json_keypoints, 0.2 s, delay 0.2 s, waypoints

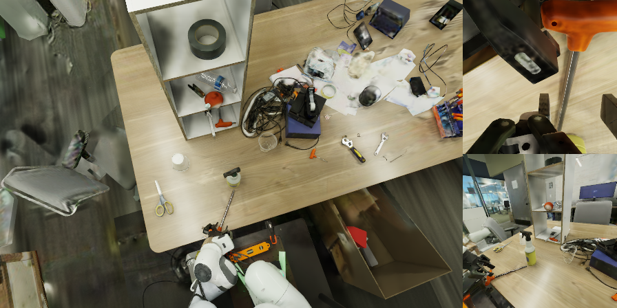R 270 135 74, 42 -30 -86, 57 82 -1, 42. Camera 239 118 1427, 26 -8 -96, -25 -97 2
{"arm": {"points": [219.9, 170.9, 176.9, 252.7, 109.1, 74.6, 287.8, 160.1, 73.8]}}

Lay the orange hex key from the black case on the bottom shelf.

{"arm": {"points": [224.7, 173.9, 176.9, 258.0, 112.8, 74.4, 292.9, 163.2, 74.1]}}
